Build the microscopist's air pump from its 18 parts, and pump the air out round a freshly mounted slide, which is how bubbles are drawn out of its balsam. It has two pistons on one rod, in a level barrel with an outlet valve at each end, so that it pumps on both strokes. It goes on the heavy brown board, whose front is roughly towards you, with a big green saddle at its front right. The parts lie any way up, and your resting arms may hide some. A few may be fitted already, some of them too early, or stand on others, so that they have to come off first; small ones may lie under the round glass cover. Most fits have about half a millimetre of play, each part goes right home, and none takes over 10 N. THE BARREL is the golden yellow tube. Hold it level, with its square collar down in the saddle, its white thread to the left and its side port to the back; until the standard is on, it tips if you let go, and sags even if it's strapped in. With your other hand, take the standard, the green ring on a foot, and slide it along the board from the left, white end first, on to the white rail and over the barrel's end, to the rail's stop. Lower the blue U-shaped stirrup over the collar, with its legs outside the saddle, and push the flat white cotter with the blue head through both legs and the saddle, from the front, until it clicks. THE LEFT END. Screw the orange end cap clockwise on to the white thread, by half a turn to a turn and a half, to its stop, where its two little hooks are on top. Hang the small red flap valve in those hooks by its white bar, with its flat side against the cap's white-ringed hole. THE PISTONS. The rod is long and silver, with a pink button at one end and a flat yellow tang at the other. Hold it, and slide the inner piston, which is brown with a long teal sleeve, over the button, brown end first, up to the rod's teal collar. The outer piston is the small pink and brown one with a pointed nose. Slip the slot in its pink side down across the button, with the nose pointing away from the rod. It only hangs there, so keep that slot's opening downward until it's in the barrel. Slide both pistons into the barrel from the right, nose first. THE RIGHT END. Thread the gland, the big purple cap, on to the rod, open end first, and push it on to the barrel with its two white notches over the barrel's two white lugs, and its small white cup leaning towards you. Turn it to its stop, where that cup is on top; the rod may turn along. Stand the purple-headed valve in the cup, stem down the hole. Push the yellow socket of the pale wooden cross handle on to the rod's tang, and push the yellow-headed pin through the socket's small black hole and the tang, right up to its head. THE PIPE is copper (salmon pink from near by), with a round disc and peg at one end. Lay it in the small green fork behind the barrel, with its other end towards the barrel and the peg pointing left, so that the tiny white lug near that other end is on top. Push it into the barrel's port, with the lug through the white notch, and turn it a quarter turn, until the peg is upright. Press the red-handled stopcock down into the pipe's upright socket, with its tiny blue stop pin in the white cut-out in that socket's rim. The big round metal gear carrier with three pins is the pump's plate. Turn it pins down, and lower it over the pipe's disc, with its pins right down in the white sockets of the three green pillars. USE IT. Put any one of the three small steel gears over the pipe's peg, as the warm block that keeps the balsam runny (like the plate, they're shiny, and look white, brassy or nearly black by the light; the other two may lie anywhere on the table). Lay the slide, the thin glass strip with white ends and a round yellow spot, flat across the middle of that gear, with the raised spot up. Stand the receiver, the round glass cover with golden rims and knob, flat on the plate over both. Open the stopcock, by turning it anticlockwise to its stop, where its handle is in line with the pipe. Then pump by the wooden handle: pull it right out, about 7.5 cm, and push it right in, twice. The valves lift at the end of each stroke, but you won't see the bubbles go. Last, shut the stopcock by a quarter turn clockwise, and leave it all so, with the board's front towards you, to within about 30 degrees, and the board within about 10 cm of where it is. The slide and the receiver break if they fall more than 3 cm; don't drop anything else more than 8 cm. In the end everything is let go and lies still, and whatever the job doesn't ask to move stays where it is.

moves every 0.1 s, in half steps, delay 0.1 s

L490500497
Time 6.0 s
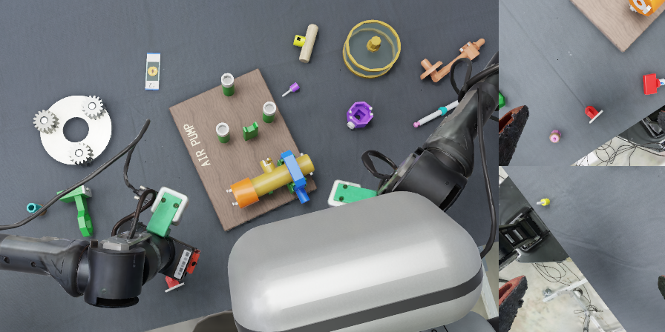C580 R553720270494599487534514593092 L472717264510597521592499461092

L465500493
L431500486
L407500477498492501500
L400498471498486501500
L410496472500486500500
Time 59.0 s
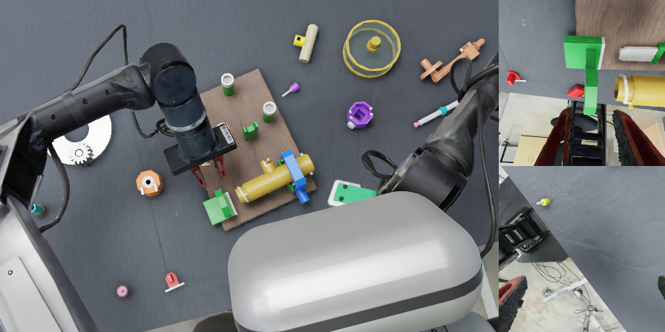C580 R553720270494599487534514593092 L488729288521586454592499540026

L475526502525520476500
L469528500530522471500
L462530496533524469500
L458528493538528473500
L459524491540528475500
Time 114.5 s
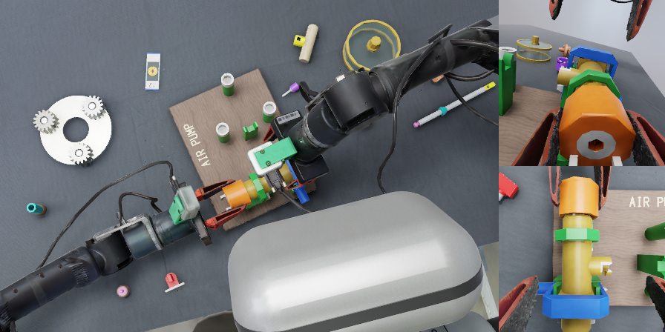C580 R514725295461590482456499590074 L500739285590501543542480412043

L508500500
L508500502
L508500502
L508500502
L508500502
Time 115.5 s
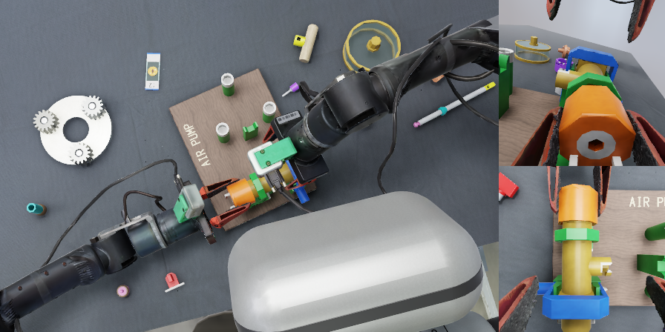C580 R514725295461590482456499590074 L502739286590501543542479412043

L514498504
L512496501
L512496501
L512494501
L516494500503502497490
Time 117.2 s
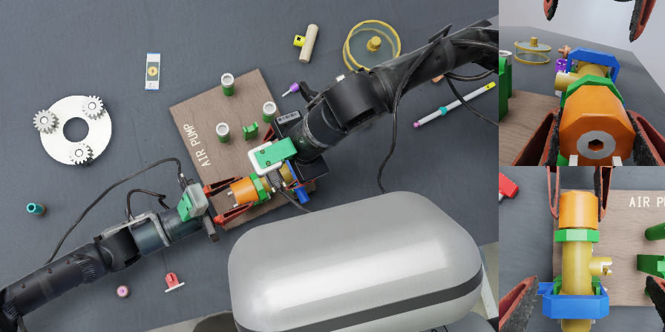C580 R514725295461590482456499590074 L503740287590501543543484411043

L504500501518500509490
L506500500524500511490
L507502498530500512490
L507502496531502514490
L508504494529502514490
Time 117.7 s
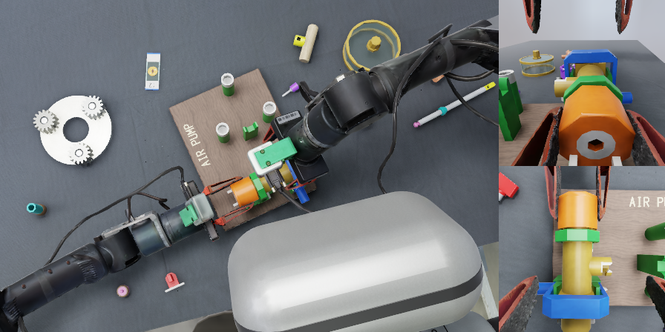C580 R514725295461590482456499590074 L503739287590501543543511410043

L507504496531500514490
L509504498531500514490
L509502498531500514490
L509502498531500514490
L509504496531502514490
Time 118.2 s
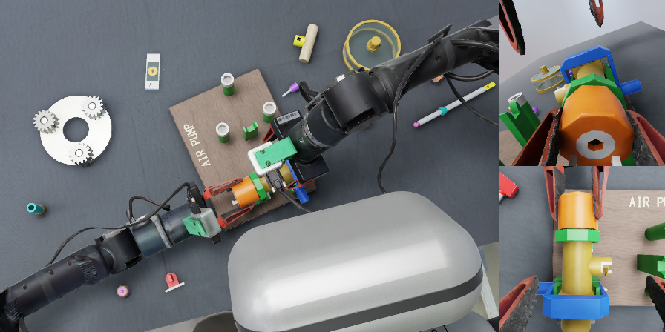C580 R514725295461590482456499590074 L503739287590501544539543419043

L509504496531502514490
L507504498533500515490
L507502498533500515490
L507502498531500514490
L504504499531500514490
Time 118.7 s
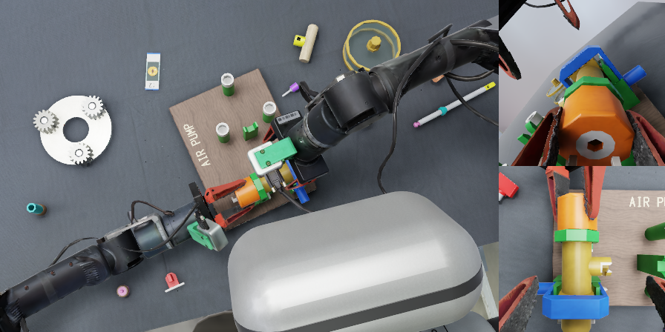C580 R514725295461590482456499590074 L503739287590501544530571436043

L504504499531500514490
L504504499531500514490
L504506499531500514490
L504506499531500514490
L504506499531500514490
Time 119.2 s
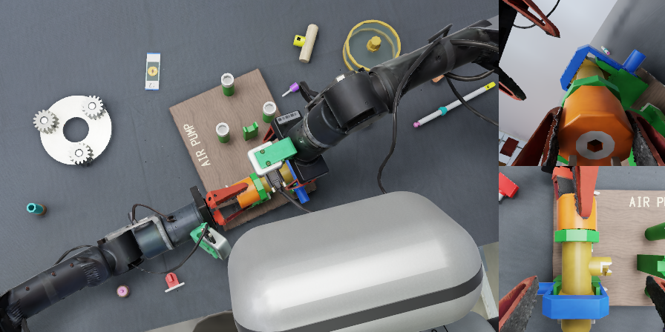C580 R514725295461590482456499590074 L503739286590500544519590461043

L504504499531500514490
L504504499531500514490
L504504499531500514490
L504506501516500508490
L504504499
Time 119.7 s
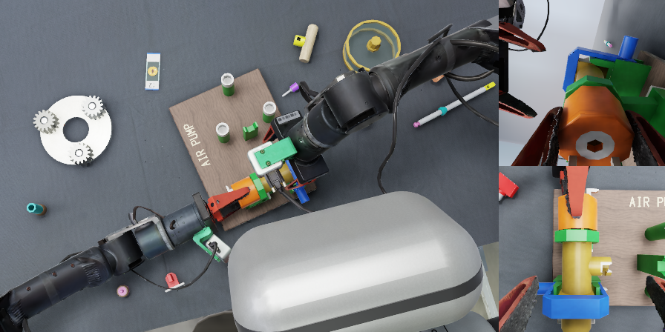C580 R514725295461590482456499590074 L503740286590500544508599485043

L504504499
L504504499
L504504499
L504504499
L504502499
L504502499
L504502501
L504502501500500500524
L504502501500500500524
L504500501500500500519
L492502500
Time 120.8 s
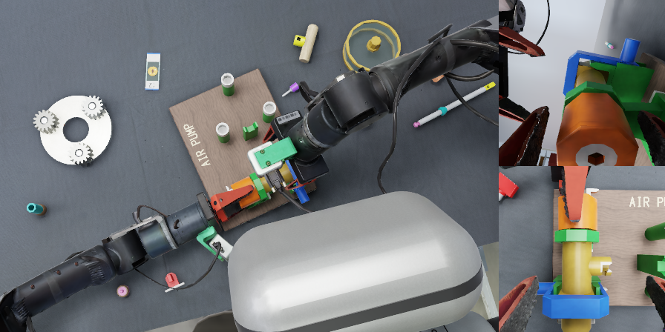C580 R514725295461590482456499590074 L506739287590499543509599485065

L490504499
L492502500
L494502500
L496502499
hold
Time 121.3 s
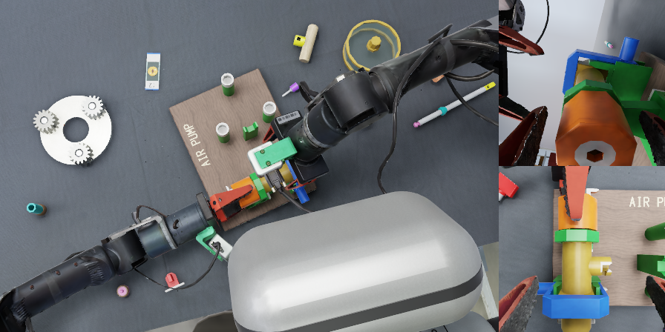C580 R514725295461590482456499590074 L505740287590499544508599485065

L498500499460500481500
L500500500420500460500
L500498500410500456500
L502498501408502455500
L502498499408502455500
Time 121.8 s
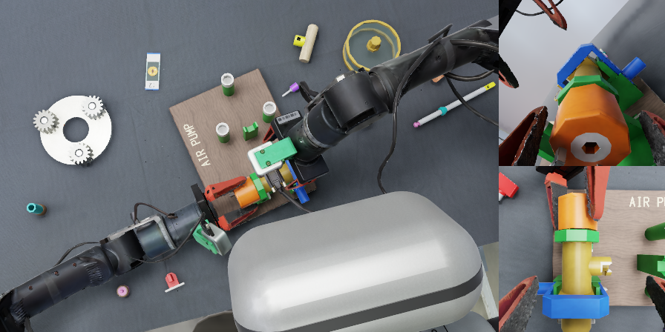C580 R514725295461590482456499590074 L504741287590500544535561429065

L502496499410500456500
L502496501410500456500
L502494501411500454500
L502494501451502475500
L502496501491502496500
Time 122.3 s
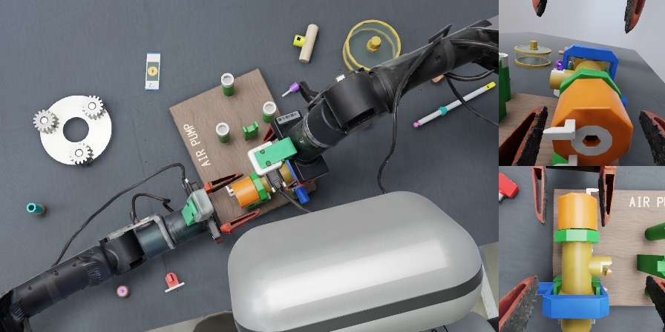C580 R514725295461590482456499590074 L504741286590500544543482412065

L501496502
L502496501
L502496501
L502496501
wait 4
L498498499501498498460
L496498501501498498460
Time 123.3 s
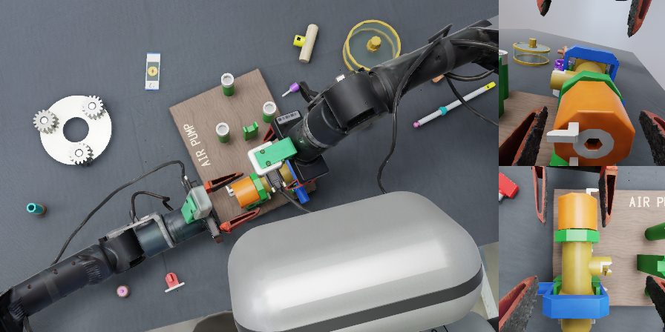C580 R514725295461590482456499590074 L504741287590500544543484411051

L494498500501498498460
L492498500502496499460
L492496498503496497460
L492498498501498498460
L492498498
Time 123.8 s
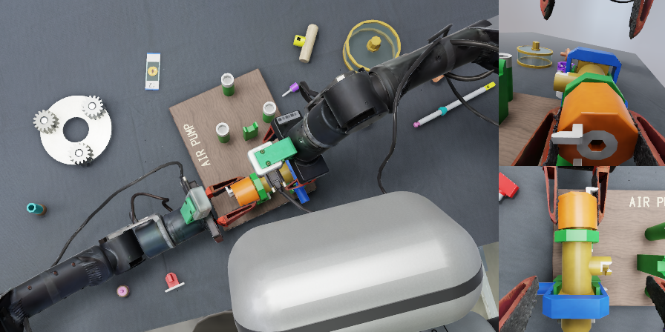C580 R514725295461590482456499590074 L504740287589499545544485412043

L494498498
L494498498
L492498498
L494498498
L494498498
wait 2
L500498500503502503490
L503498503509502506490
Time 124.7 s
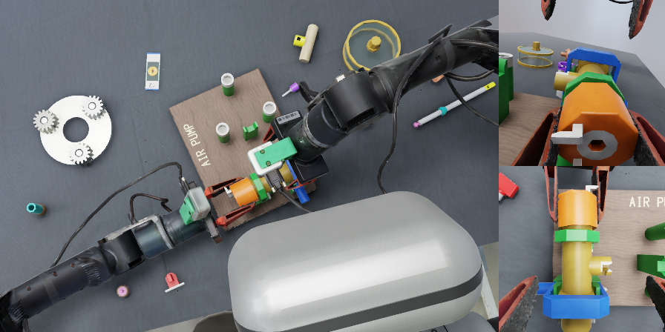C580 R514725295461590482456499590074 L503740286589499545544485412043

L505498505510502509490
L504498507508502508490
L506500508511504511490
L508500508515506514490
L509500506523502516490
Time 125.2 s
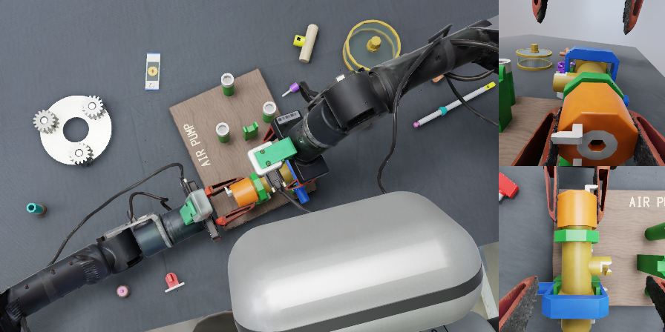C580 R514725295461590482456499590074 L503740287590501543543497410043

L509500506528500518490
L510502503529500516490
L508502500529500516490
L508504500529500516490
L508504500529502516490
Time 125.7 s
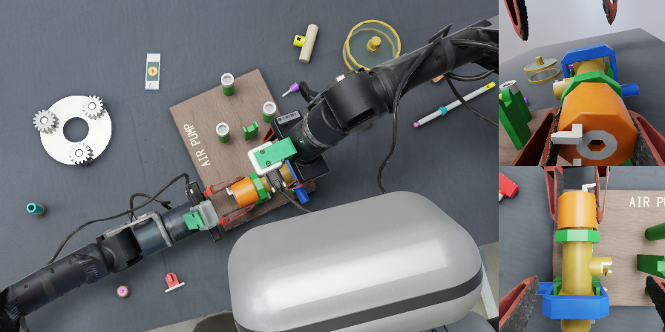C580 R514725295461590482456499590074 L503740287590503544541529414043

L508504500529502516490
L508506500531500516490
L508506500531500514490
L508504500529500514490
L510504503529500516490
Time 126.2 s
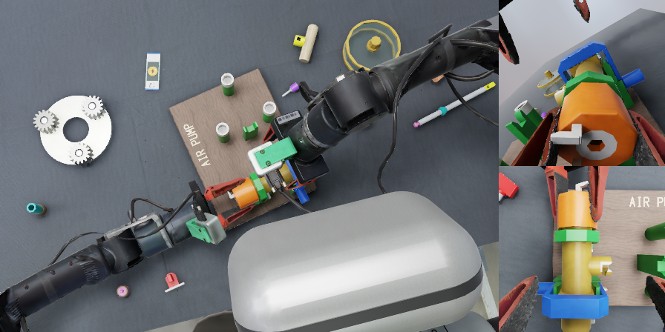C580 R514725295461590482456499590074 L503740287590502544535558427043

L510502503529500516490
L508502500529500514490
L508502500529502514490
L510502501529502514490
L510500503531500514490
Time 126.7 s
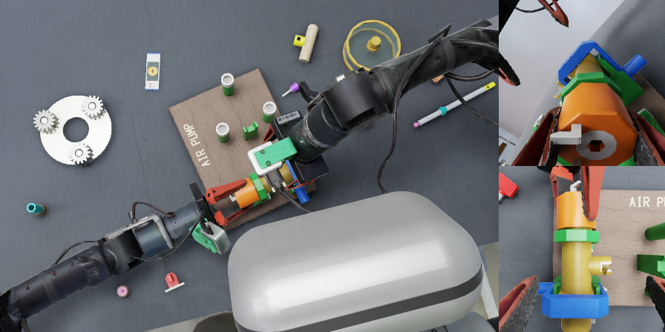C580 R514725295461590482456499590074 L503740287590502544525581446043

L510502503531500514490
L510502501531502514490
L508502500531502514490
L508502502531500516490
L508502502524500512490
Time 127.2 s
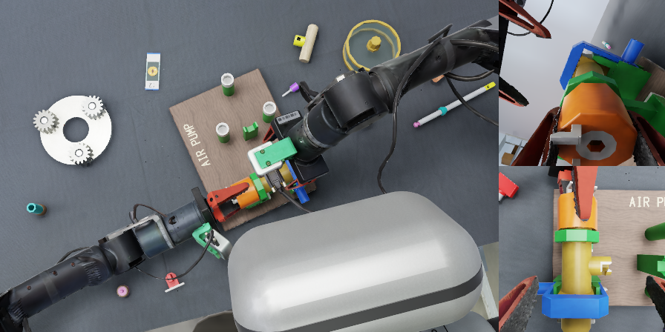C580 R514725295461590482456499590074 L503740287589501545512596474043

L508504502516500508490
L510504501516500508490
L510502503516500508490
L510502503513502507490
L510502501511502505490
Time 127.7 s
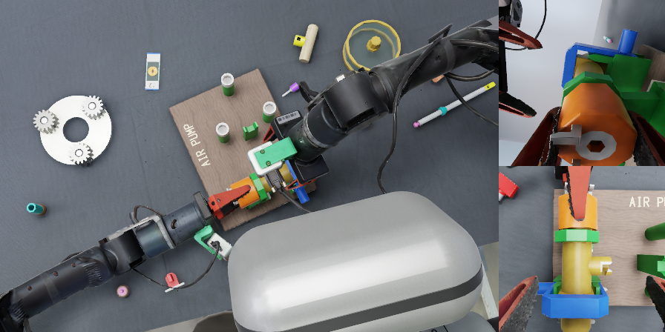C580 R514725295461590482456499590074 L504740287589501545506599487043

L508504500514500508490
L508504500514500508490
L510502501511500505490
L510502503511502505490
L510502503511502505490
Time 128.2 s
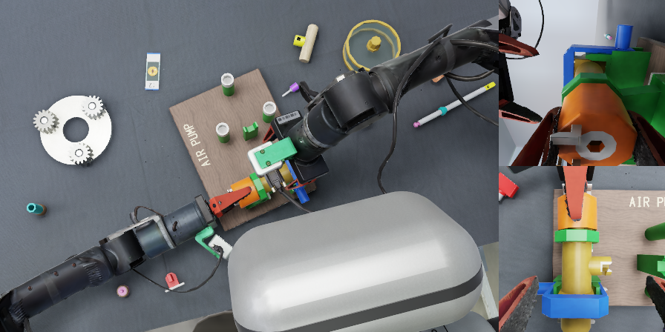C580 R514725295461590482456499590074 L504740287589500545501600499043

L508504502514500508490
L508504500514500508490
L500500500500500500490
L500500500500500500490
hold
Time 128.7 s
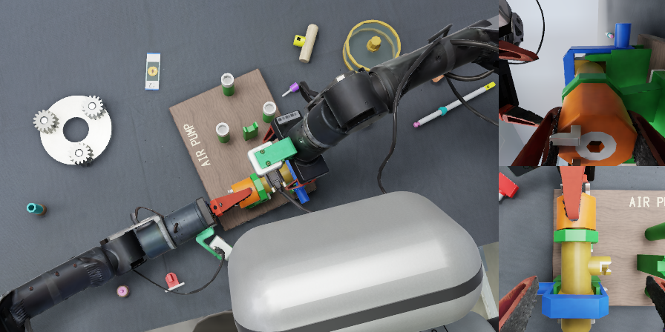C580 R514725295461590482456499590074 L504740287589499546499600505043

hold
L502500501502500501522
L502500501502500501522
L502502501501500502518
L504506501
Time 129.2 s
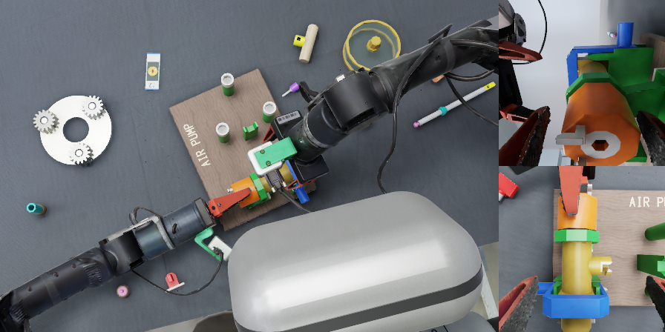C580 R514725295461590482456499590074 L503739287589498546499600507063

L504504501
L504502501
hold
L493500494
L482500489
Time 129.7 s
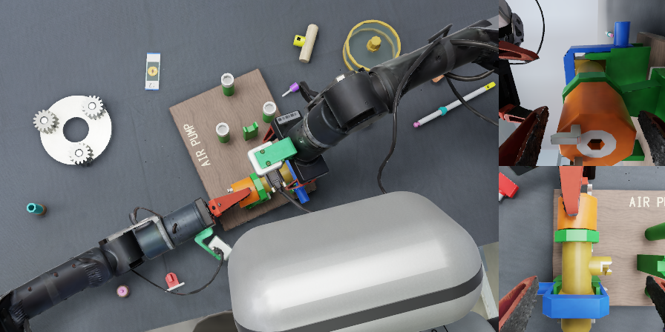C580 R514725295461590482456499590074 L503740287589499546498600506063

L476502488
L476502488
L478502488
L480502489
L482504489499500498500
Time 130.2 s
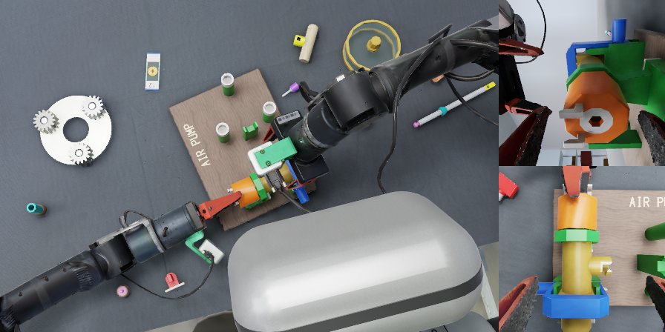C580 R514725295461590482456499590074 L498739285589499546497600508063

L480478491
L474454489
L479462492
L485486502
L493498502
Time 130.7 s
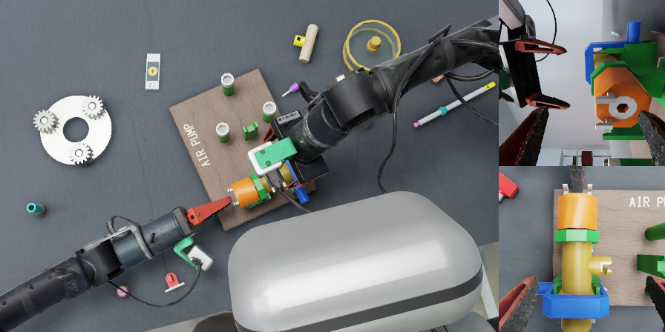C580 R514725295461590482456499590074 L494734283589498546498600507063

hold
hold
hold
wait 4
L500502500496500501500
L494506500487498503500
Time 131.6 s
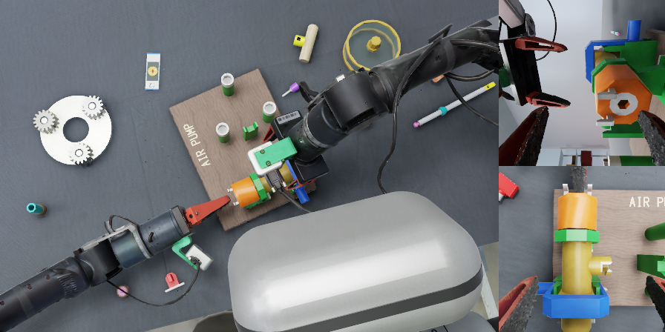C580 R514725295461590482456499590074 L495734283589499546499600505063

L485510502474494504500
L477516502462488504500
L467520500453484504500
L461524492443482504500
L453528483436478506500
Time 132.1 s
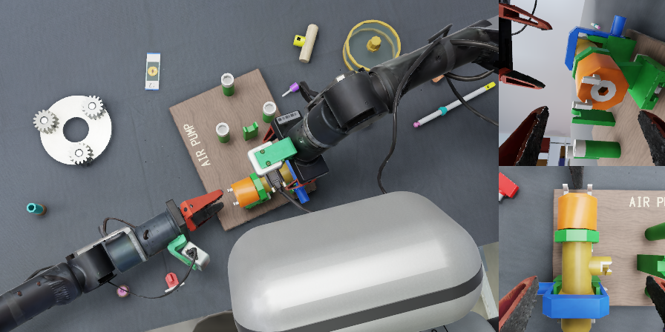C580 R514725295461590482456499590074 L490739283584519551498594467063

L449528474432476507500
L444528460428472506500
L442524447430468508500
L440520437429466510500
L440516428435466512500
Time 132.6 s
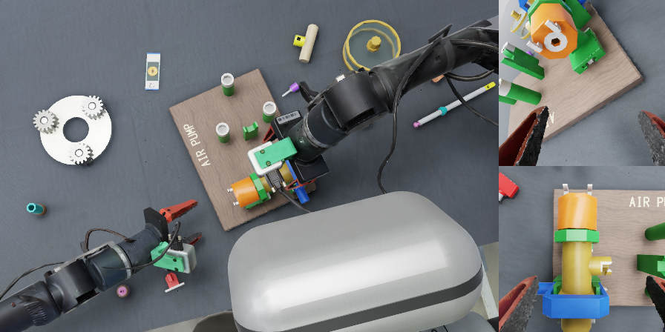C580 R514725295461590482456499590074 L478747272569557545510554417063

L444510423437464510500
L447504420441466511500
L453500421447470513500
L457496427457472513500
L466492439466476512500
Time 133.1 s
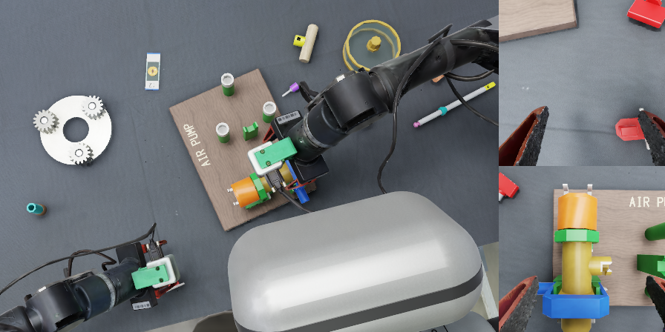C580 R514725295461590482456499590074 L466748252551582527534509406063

L473492452475484508500
L484494473486490505500
L490498489495496503500
L497500497
hold
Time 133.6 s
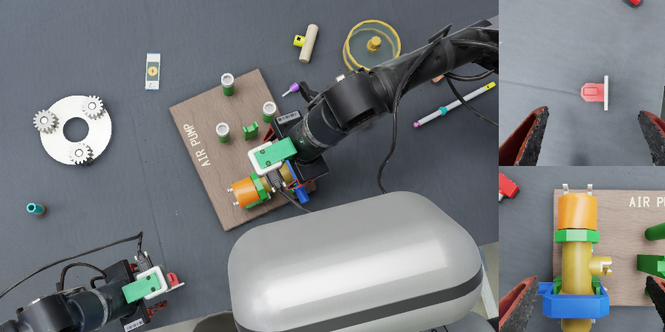C580 R514725295461590482456499590074 L463747246546586520541499409063

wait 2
L509524504
L529564514498500501500
L543578516
L543548503497502495500
L526518496
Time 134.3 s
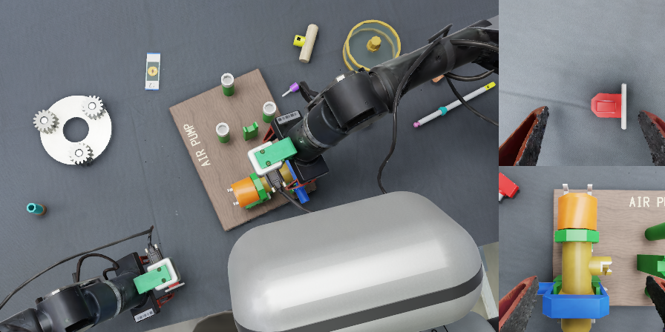C580 R514725295461590482456499590074 L468757249545587521541500409063

L507508496
L501506498
L501504498
L501504498
L501504498
hold
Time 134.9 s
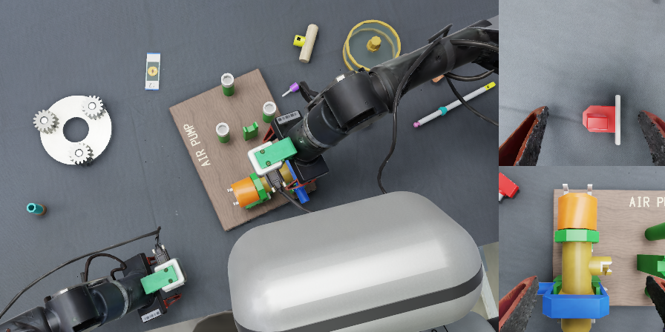C580 R514725295461590482456499590074 L468758249545587520541500409063

hold
hold
hold
L500500500500500500460
L500500500500500500460
L500500500500500500460
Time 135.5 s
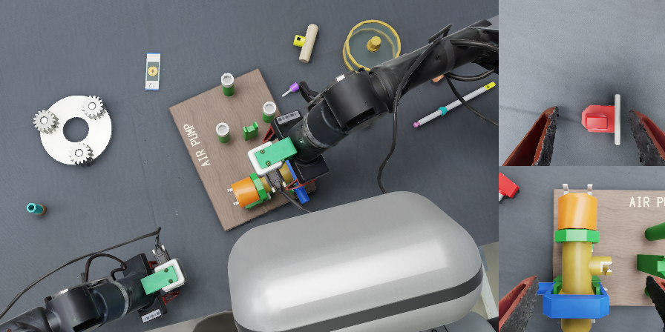C580 R514725295461590482456499590074 L468758249545587520541500409029

L500500500500500500471
L500500500500500500484
L500500500500500500488
L500500500500500500488
L500500500500500500488
L500462500
L499422502
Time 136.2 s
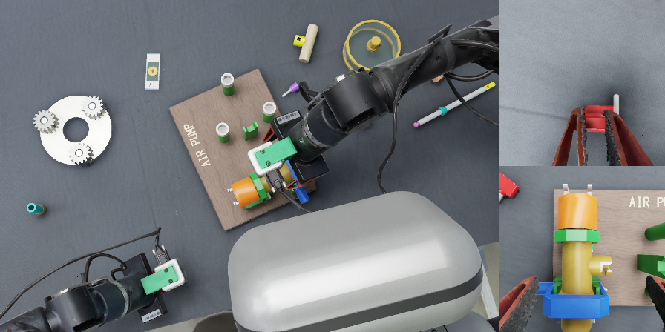C580 R514725295461590482456499590074 L469757247546587519541498409013

L496398507
L489398511505498503490
L489398511505498503490
L491398510506500502490
L491398512508500502490
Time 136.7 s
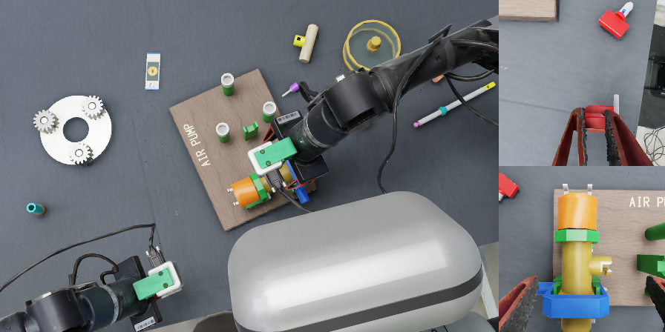C580 R514725295461590482456499590074 L469734247547586518542496409013

L490398514507502504490
L492396514507502504490
L493396517510500503490
L493432517512500503490
L492470516512500503490
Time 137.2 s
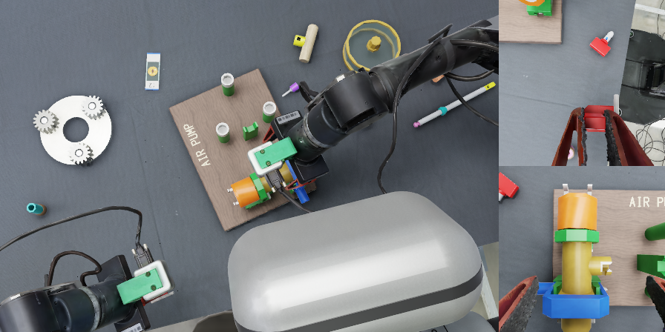C580 R514725295461590482456499590074 L468713248546587519542497409013

L495490505
L498496499
hold
hold
hold
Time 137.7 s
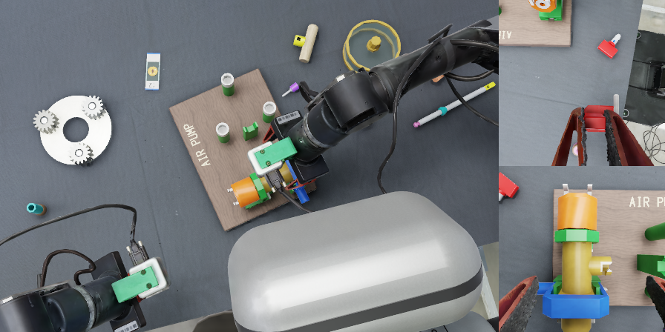C580 R514725295461590482456499590074 L468712248546587520542499409013

hold
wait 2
L504500501498500499490
L514500504496498493490
L527500509494494484490
L538504514492492475490
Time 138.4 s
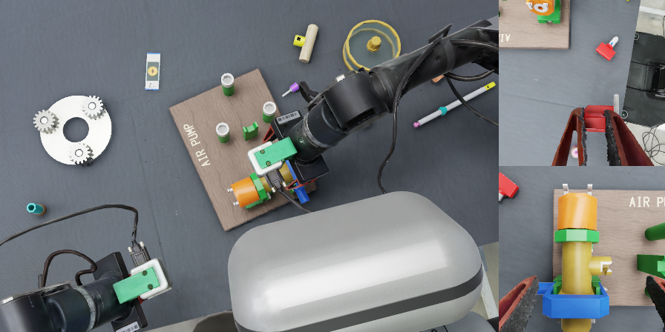C580 R514725295461590482456499590074 L470711249549584521543497410013

L547506517488488468490
L555508519481484462490
L562508523479482455490
L565508528478480451490
L567508530474476450490
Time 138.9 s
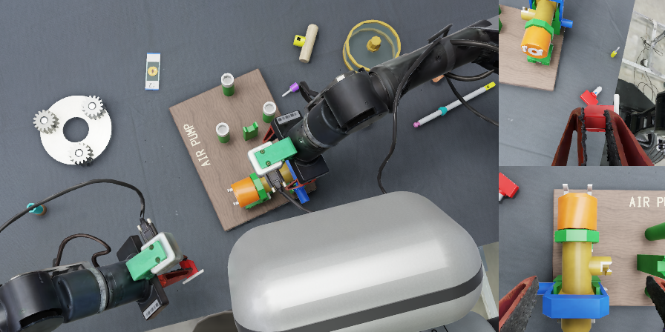C580 R514725295461590482456499590074 L484710256573565521549471418013

L564510533471474447490
L560510539471472445490
L553516543467468444490
L545522543467466444490
L536528543467464446490
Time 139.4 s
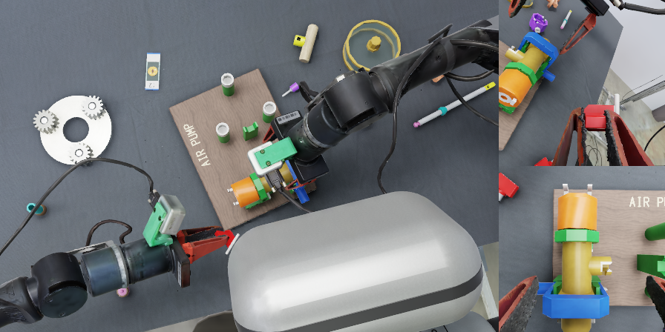C580 R514725295461590482456499590074 L496709269589530534545432443013

L527536540466462448490
L519544538468462450490
L512552532467462452490
L506556524469464454490
L502560517471466459490
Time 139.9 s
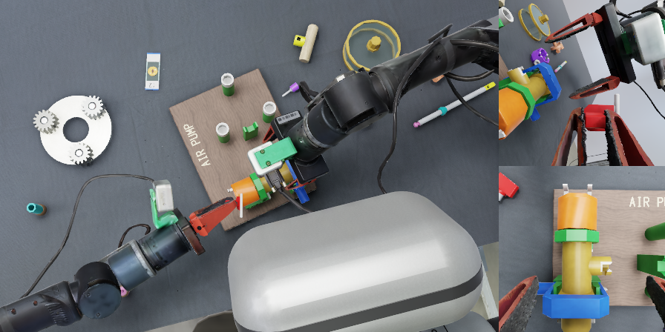C580 R514725295461590482456499590074 L498717280579504561523406476013

L497562512474468466490
L497558505477472469490
L496554501480474474490
L497546497483480479490
L500538494488486484490
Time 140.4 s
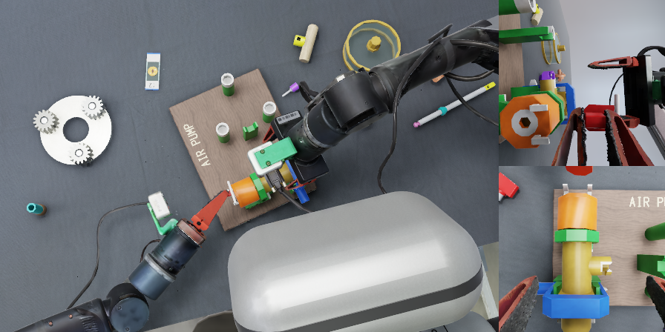C580 R514725295461590482456499590074 L495728284562498578503400495013

L502526494492490492490
L503514495495496495490
L505508495
L503506497
L503506497
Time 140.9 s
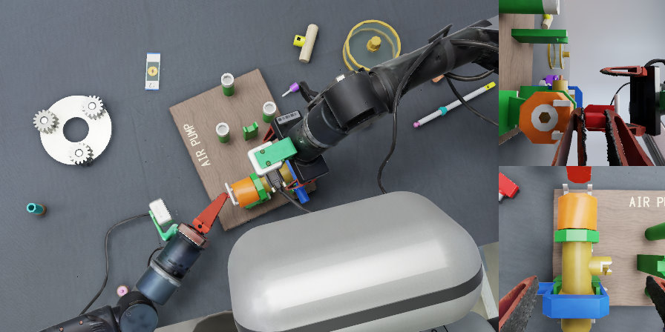C580 R514725295461590482456499590074 L494730283559498581500400498013

L502506499
L501504498
hold
hold
hold
